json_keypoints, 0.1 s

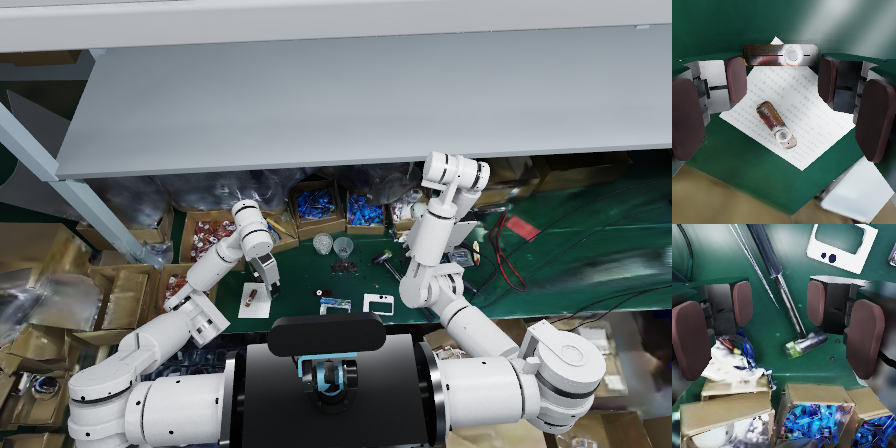R 413 -268 138, -2 18 -98, -10 98 18, 57. L 426 214 24, -3 5 -100, -84 -54 -1, 71. Camera -101 -11 1277, 52 -2 -86, -6 -100 -2
{"right": {"points": [416.3, -289.7, 256.2, 417.4, -305.8, 131.1, 409.4, -230.4, 145.2]}, "left": {"points": [429.5, 208.0, 144.0, 388.0, 189.8, 23.9, 464.6, 238.7, 24.4]}}

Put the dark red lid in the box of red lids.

{"right": {"points": [416.5, -289.9, 256.1, 417.6, -305.9, 131.1, 409.6, -230.5, 145.1]}, "left": {"points": [431.8, 208.6, 145.4, 391.6, 188.8, 25.3, 467.7, 237.4, 25.8]}}
